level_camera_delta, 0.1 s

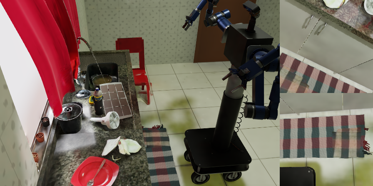R 387 755 2100, -55 83 -13, -6 11 99, 75. L 463 707 1102, -77 63 -9, -41 -38 83, 75. Base. Camera 1360, 0 56 83, 100 0 0

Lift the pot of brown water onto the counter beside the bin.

R500500500 L500500500500500500500 B508494498
